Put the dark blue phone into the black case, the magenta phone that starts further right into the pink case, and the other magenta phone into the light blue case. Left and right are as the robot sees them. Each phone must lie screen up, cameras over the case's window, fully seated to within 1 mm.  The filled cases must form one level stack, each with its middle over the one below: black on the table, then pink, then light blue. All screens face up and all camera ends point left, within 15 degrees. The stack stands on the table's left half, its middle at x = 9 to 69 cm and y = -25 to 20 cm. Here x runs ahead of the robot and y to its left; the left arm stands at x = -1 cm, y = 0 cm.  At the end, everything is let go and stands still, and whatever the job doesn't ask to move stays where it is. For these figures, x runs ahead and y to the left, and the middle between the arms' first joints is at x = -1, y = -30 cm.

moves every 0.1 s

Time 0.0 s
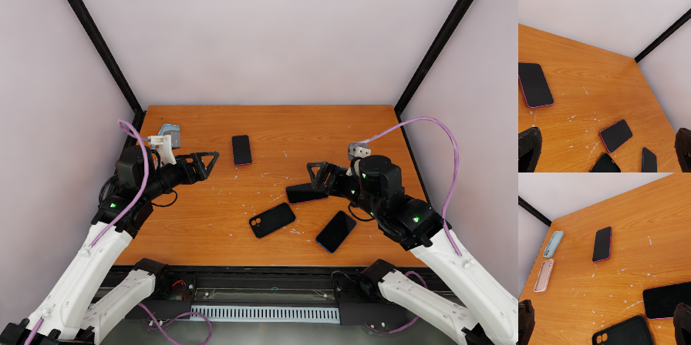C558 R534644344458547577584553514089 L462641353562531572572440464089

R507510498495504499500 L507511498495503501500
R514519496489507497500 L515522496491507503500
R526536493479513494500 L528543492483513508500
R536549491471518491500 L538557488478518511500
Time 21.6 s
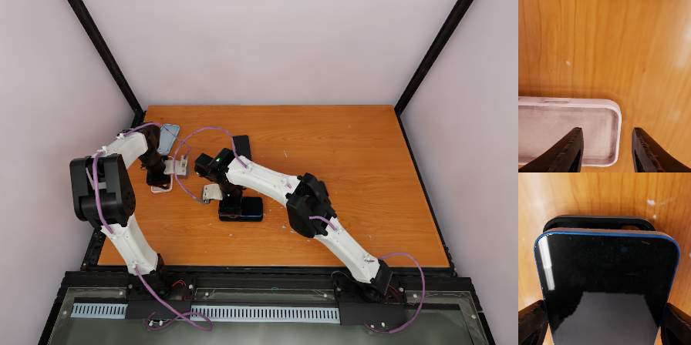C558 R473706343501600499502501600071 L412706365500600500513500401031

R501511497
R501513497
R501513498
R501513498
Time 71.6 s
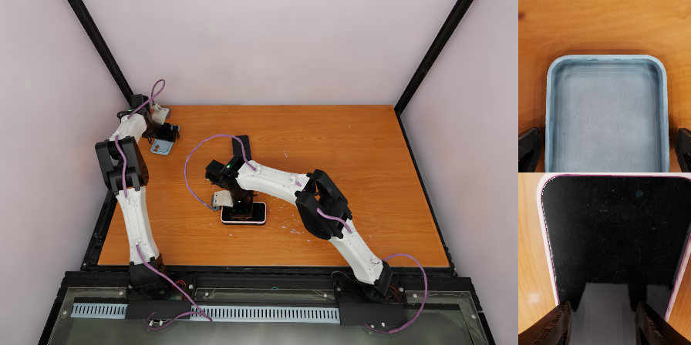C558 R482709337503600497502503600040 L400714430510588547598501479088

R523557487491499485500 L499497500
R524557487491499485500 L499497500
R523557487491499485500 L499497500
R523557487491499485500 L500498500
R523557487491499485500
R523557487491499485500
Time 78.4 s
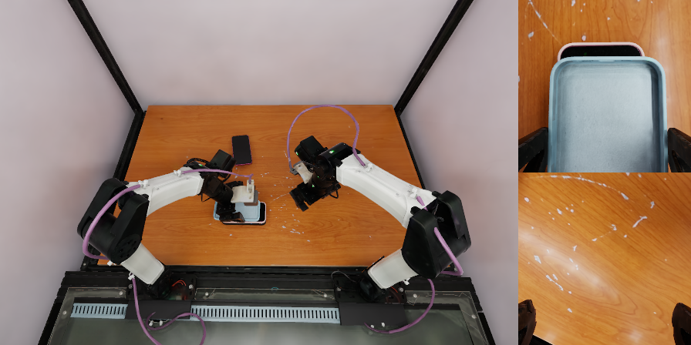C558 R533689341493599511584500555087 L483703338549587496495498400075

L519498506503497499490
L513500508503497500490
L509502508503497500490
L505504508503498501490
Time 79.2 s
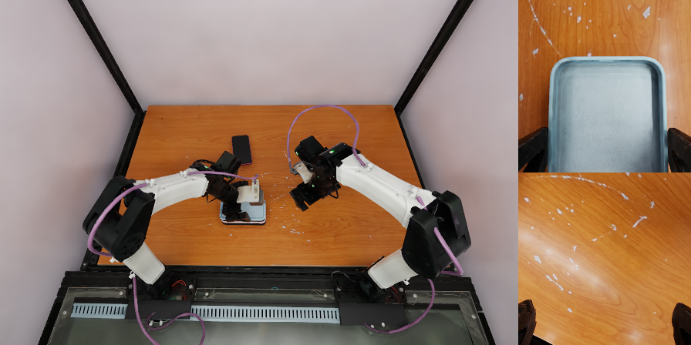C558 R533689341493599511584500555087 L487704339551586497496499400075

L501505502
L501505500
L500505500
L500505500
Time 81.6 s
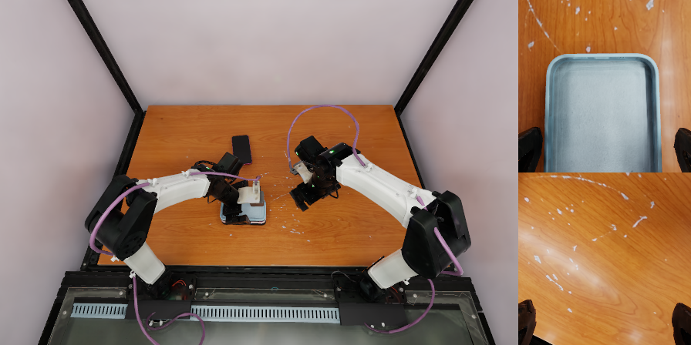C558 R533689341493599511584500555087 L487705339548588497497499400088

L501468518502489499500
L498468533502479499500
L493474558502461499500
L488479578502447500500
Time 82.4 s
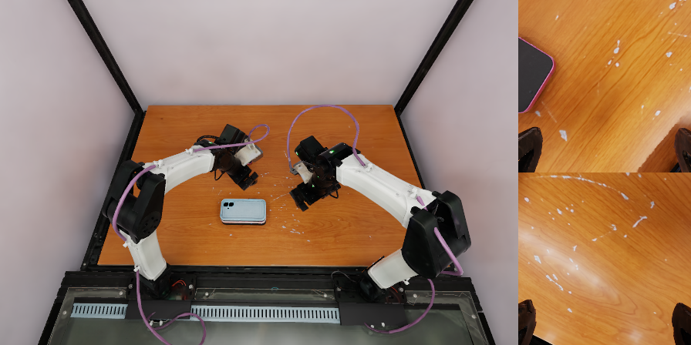C558 R533689341493599511584500555087 L485698375533589531568501426088

L479493605505426499500
L476499598504428499500
L474512576502437500500
L472521560501445501500
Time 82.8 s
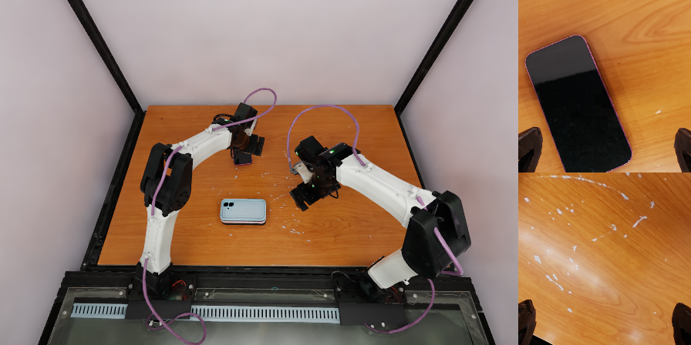C558 R533689341493599511584500555087 L485701405510588547597501478088

L473520540500457502500
L476515530501466502500
L480503518502477502500
L483495511503484501500
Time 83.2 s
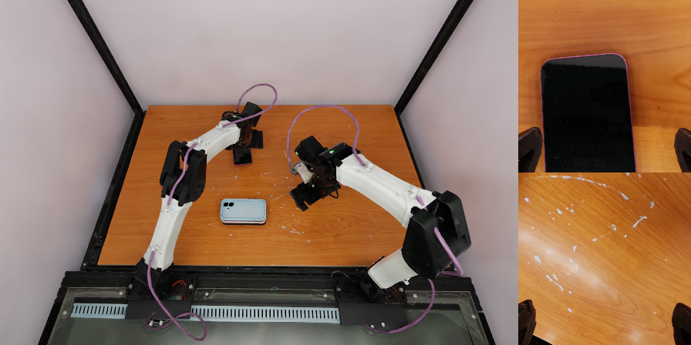C558 R533688341493599511584500555087 L481709413496589546600503505088

L485490507503490502500
L487489507504492501500
L488489508504494502500
L489489508504494501500
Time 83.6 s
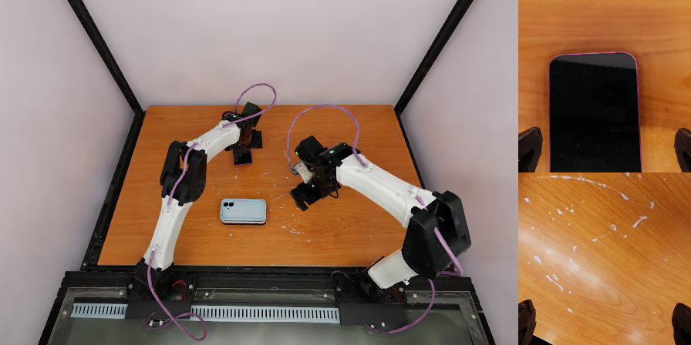C558 R533688342493599511584500555087 L480709413493589545600503509088

L490489508504495501500
L494490506503497501500
L497491504
L501493502
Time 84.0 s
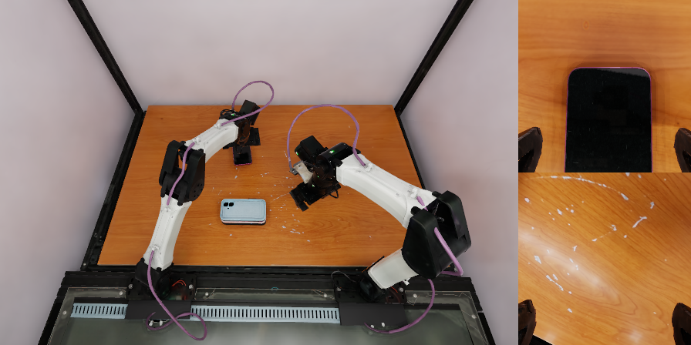C558 R533688342493599511584500555087 L477707415490587547599504513088

L502496500
L502498499
L502498499
L502498499
L502498499
L502498499
L502498499
L502498499
L502498499
L502498499
L501498499
L501498500
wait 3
L501503501
L501509501500502499500
L501511501
L501514501
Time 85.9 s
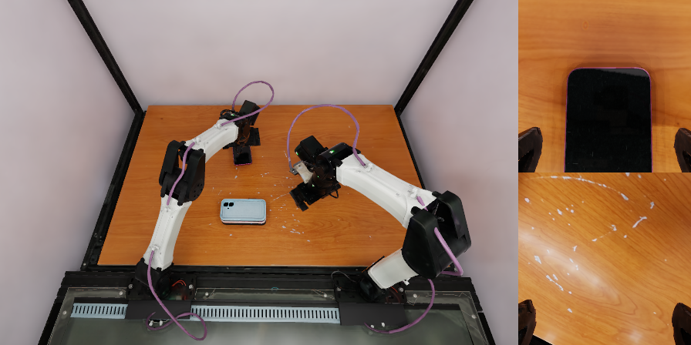C558 R533688342493599511584500555087 L477708415490588547599504512088

L501514501
L501513502
L501513502
L501514502
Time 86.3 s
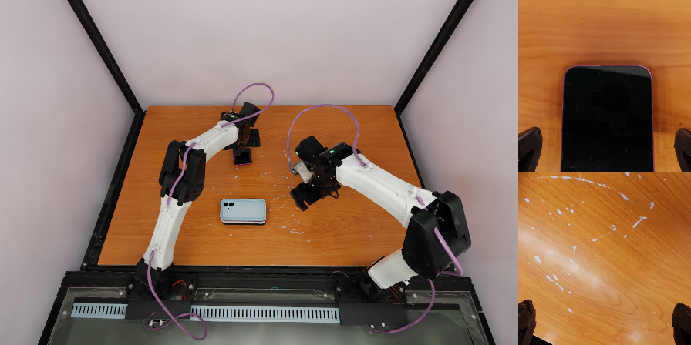C558 R533688342493599511584500555087 L478709415491587548599504512088

L501515502
L500515501
L500514501
L500515500
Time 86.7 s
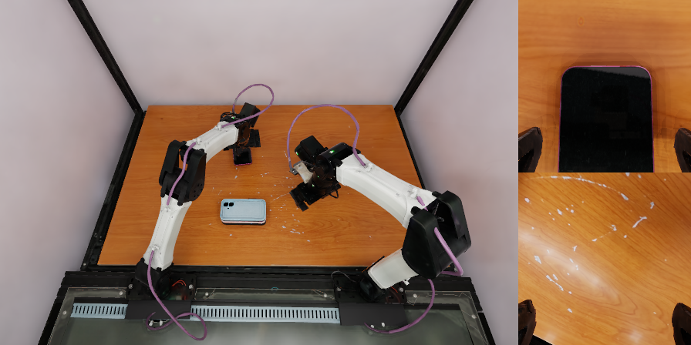C558 R533688342493599511584500555087 L478710415491587548599503512088

L500513500
L500513500
L500513500
L500512500
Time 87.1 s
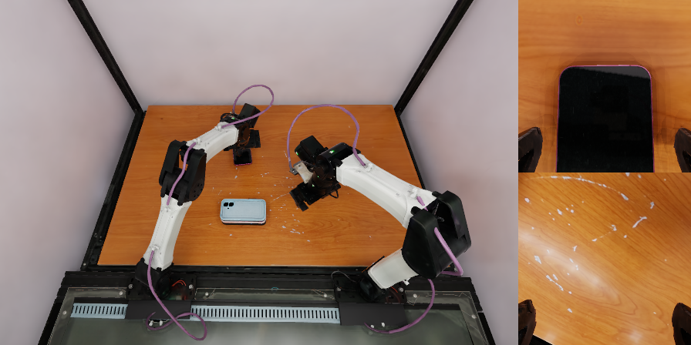C558 R533688342493599511584500555087 L478710415492587549599503511088

L499510500
L499510500
L498510499
L498509499
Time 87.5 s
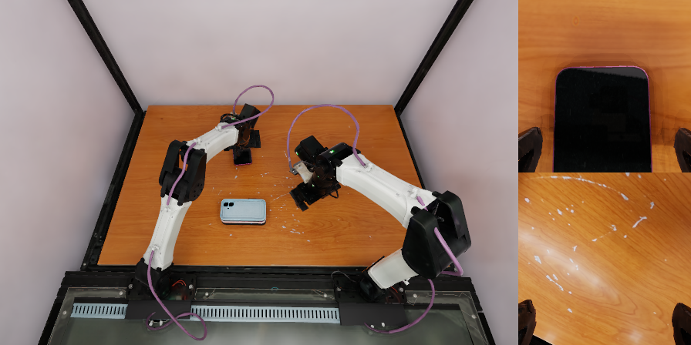C558 R533688342493599511584500555087 L478711416493587549599502511088

L498508499
L498508499
L498506499
L498502499
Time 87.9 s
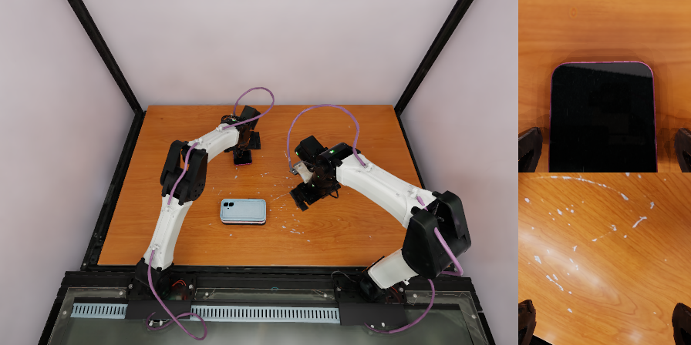C558 R533688342493599511584500555087 L478713415492587548599503511088

hold
L499498500
L499498500
L499498500
L500498500
L500498500
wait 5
L500498500500500500472
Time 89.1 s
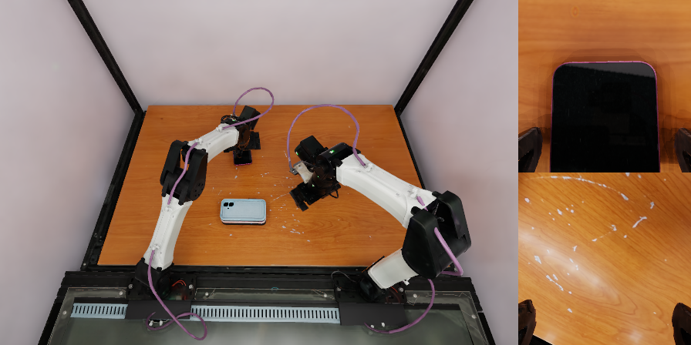C558 R533688342493599511584500555087 L478713415492587548599503511084

L500498500500500500472
L500498500500500500482
L501498500501500500490
L500498500501500500490
L500498500501500500490
L500494500
L500489500
L500481500
L500472500
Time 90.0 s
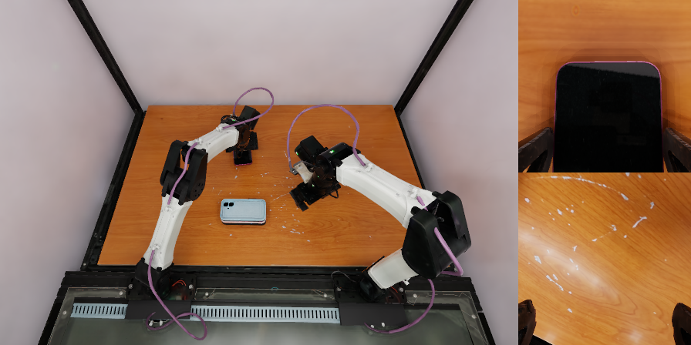C558 R533688342493599511584500555087 L478713415491588547599504511071

L500458494501504500490
L501444490502508499490
L502439468504525498490
L502438447505540496490
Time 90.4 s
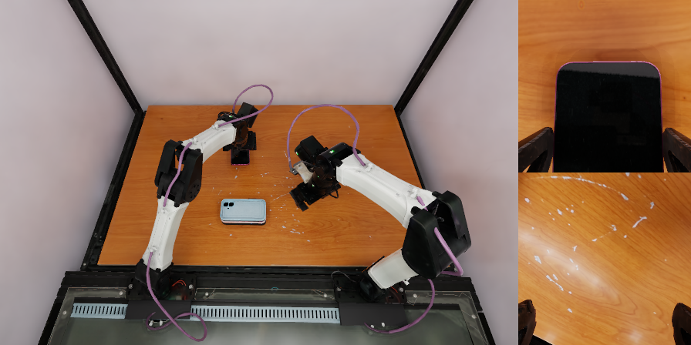C558 R533688342493599511584500555087 L476707407494590543600506500071

L502452425505555496490
L508461425507564493490
L513473428509569491490
L515482426508572491490
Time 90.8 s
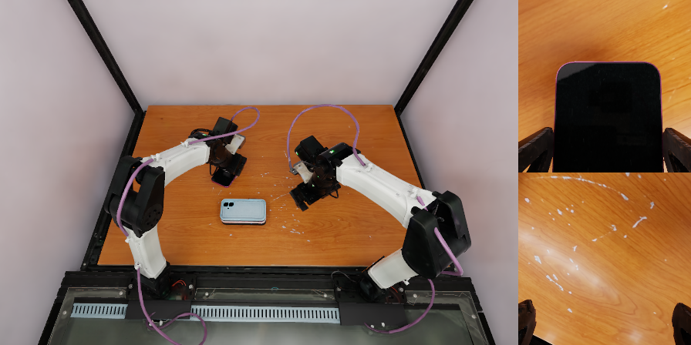C558 R533688342493599511584500555087 L472699378519592535585502448071

L516485425508572491490
L516484424508571491490
L516485427507565491490
L513488428504560492490
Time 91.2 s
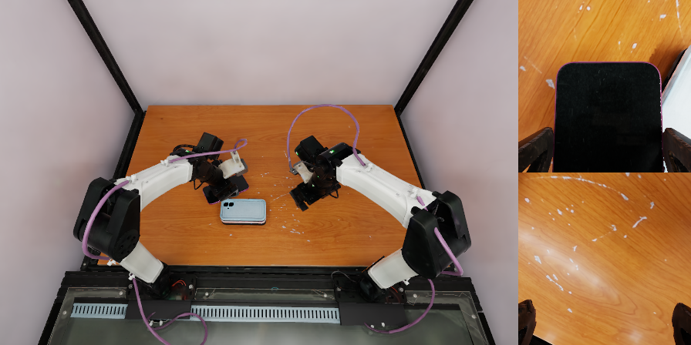C558 R533688342493599511584500555087 L473696356541589518540500408071

L516495438502550493490
L520500445500542494490
L524503461499529494490
L527503474499519494490
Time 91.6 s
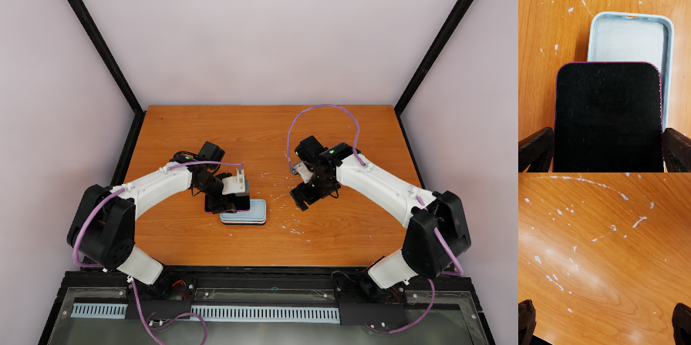C558 R533688342493599511584500555087 L476697343546589503504501400071

L521501486499510494490
L515501491498506495490
L510501495498503495490
L509501495498503495490
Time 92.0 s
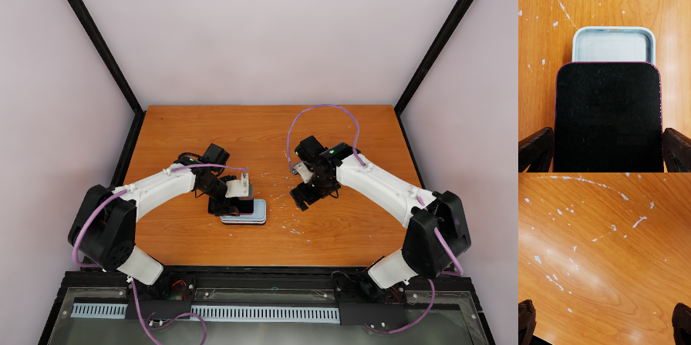C558 R533688342493599511584500555087 L478697341546589501500501400071

L509501495498503495490
L509501495498503495490
L508501496498503496490
L506501497499502497490
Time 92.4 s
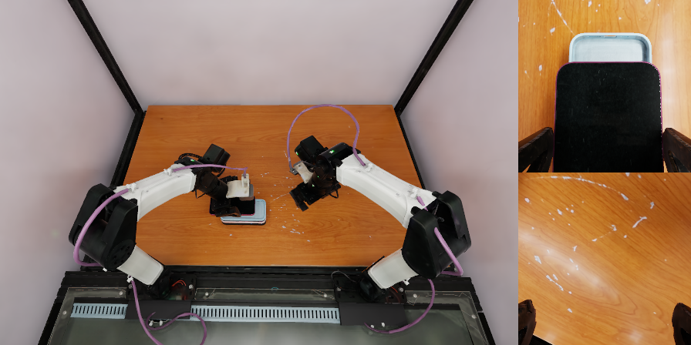C558 R533688342493599511584500555087 L480697340549587499499500400071

L504500498
L502499499
hold
hold
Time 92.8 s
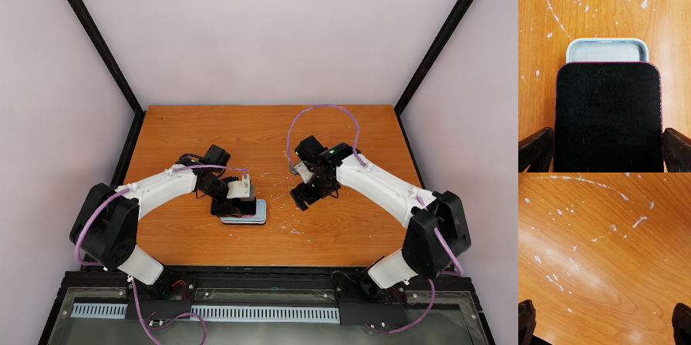C558 R533688342493599511584500555087 L480697340550586498498499400071

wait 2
L504499500
L510500500
L516501500
L519501503
L516501506500496501490
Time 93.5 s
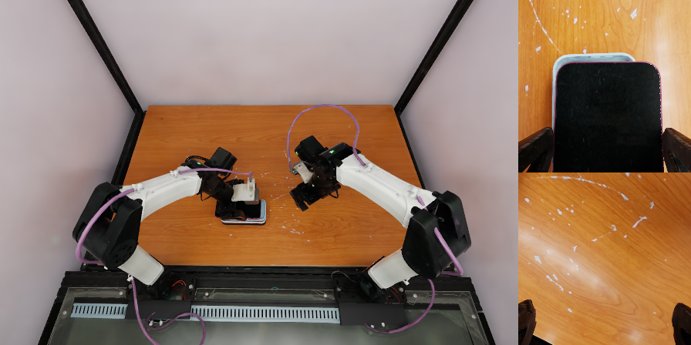C558 R533688342493599511584500555087 L485698337550586496494498400071

L513499509501495500490
L509498512503495500490
L506499513503495500490
L503502513503496501490
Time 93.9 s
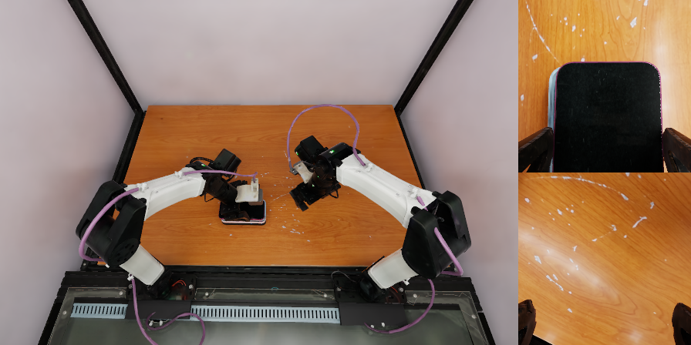C558 R533688342493599511584500555087 L487699337551586496495498400071

L502505511502496501490
L501507510502497502490
L500507509502497502490
L499507507502497502490
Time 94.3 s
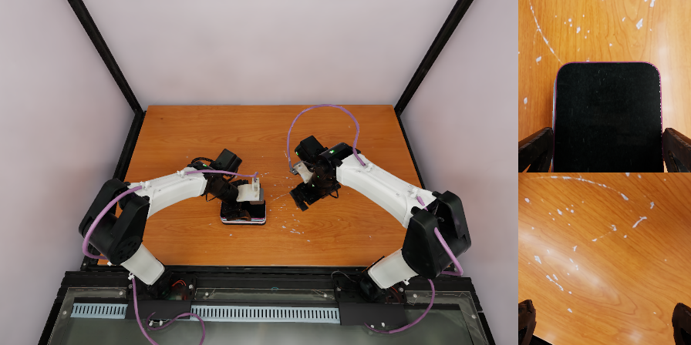C558 R533688342493599511584500555087 L488700338552585497496499400071

L498506506502497502490
L497506505501497502490
L497505505501497503490
L497504505501497503490
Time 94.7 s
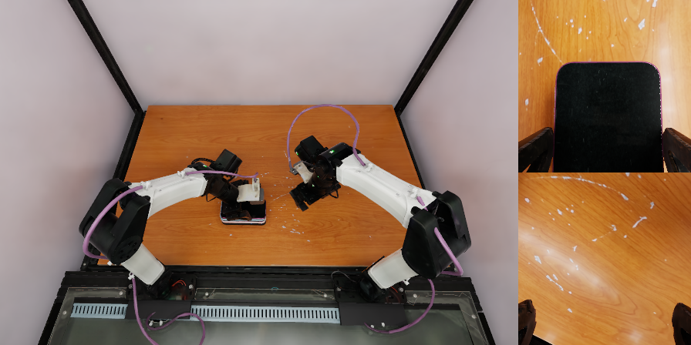C558 R533688342493599511584500555087 L488700338552585497496500400071

L497504504501497503490
L497504505501497503490
L497504504500497503490
L498503503500498502490
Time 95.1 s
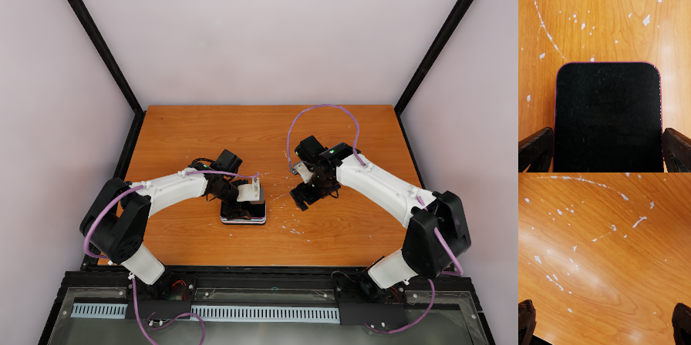C558 R533688342493599511584500555087 L488701339551586499497500400071

L499502502
hold
hold
hold
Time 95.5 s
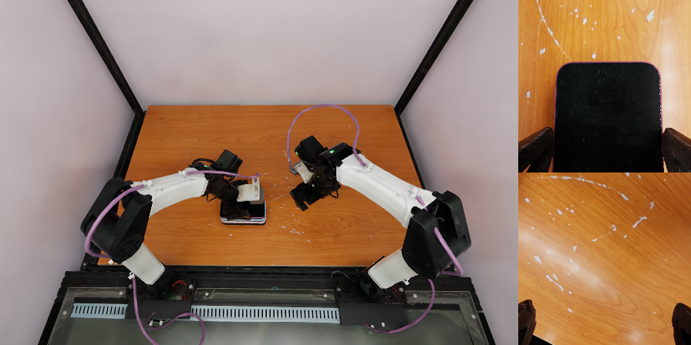C558 R533688342493599511584500555087 L487702339550587499498500400071

hold
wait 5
L501499500500500499514
L501499500500500499513
L501499500500500500511
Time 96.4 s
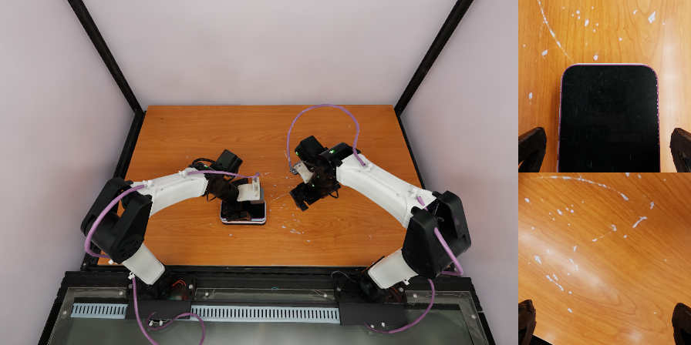C558 R533688342493599511584500555087 L488702340550586500499501400082

hold
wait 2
L499494498
L499488499
L495489499499500505500
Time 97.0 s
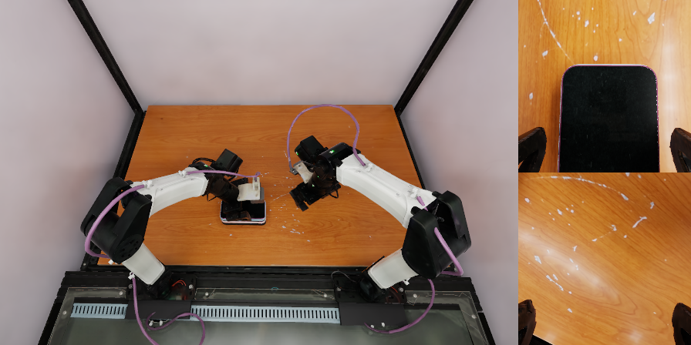C558 R533688342493599511584500555087 L488701340550587499498500400082

L492491499500500510500
L488496497500500514500
L484501496500500518500
L480505497499499520460
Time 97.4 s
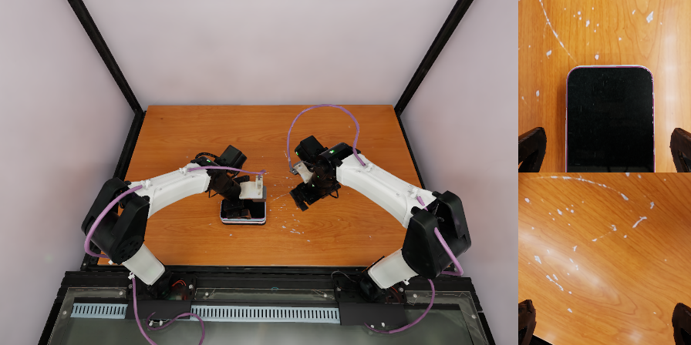C558 R533688342493599511584500555087 L487698340543590500497501400076

L478507498499499522460
L480511498498498518472
L483513497498498514500
L482518493497498512500
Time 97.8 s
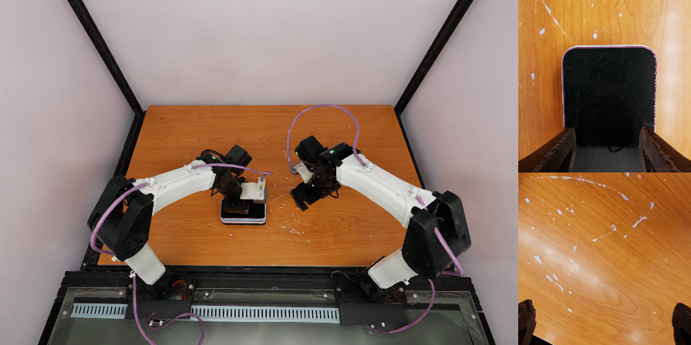C558 R533688342493599511584500555087 L484699340531595500497501400042

L481522491496499511500
L477527487494499513500
L473531483492499515500
L472531481491499515500
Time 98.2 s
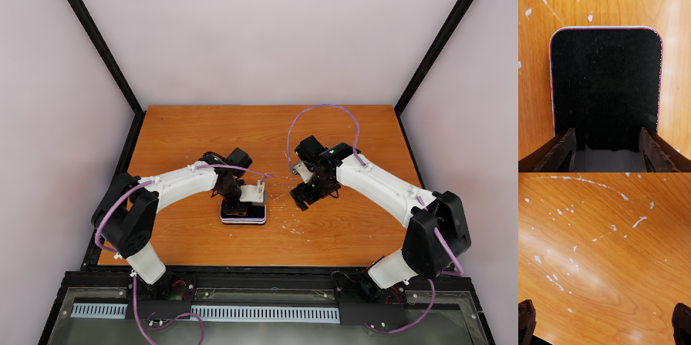C558 R533688342493599511584500555087 L482703339527596499498499400042

L470531479491499516500
L467534476489499517500
L464537473488499518500
L462539472487499520500
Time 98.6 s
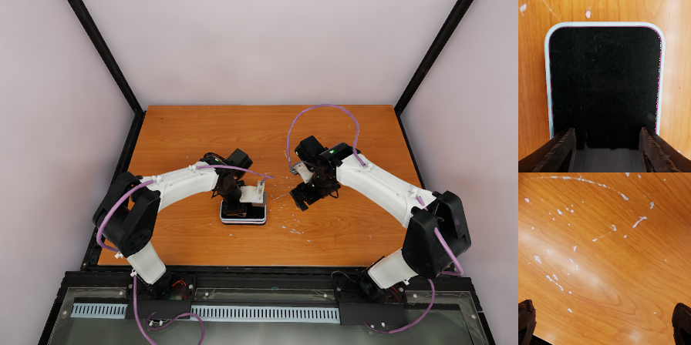C558 R533688342493599511584500555087 L482704339526596498498498400042

L460539470487500520500
L459538468486500521500
L457540467486500522500
L458539467486500522500
L458539467486500522500
L458538468486500521500
L458538468486500521500
L458538469486500521500
L459538468486500521500
L459538468486500521500
L459538468486500521500
L472526478491500515500
L484515488495500508500
L493503494498500503500
L501492502502500498500
L500482500
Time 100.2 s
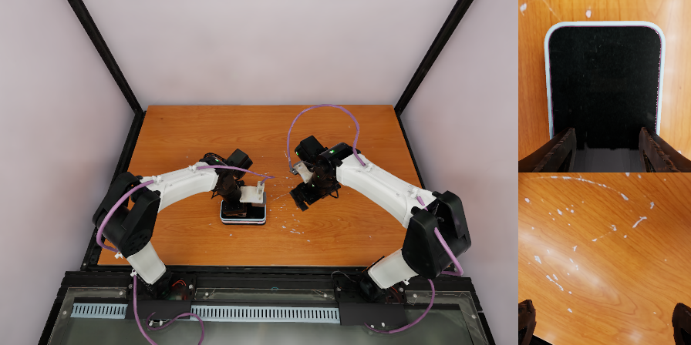C558 R533688342493599511584500555087 L482704339526596498498499400041

L499472500
L490457494501500500516
L480447487501500500516
L468450477499500501530
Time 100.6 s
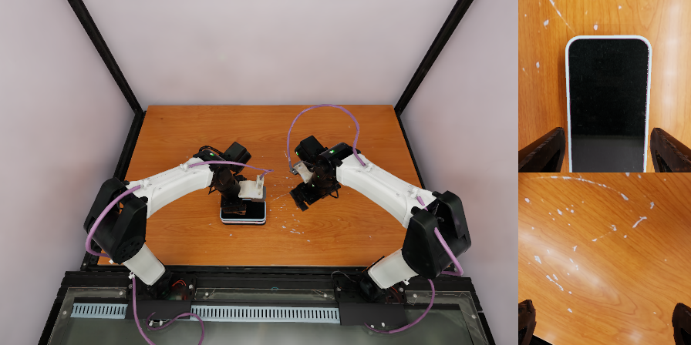C558 R533688342493599511584500555087 L482693339529596501498502400060

L461456472498500502520
L461469473497501503525
L465477474496501503514
L475488480496502503509
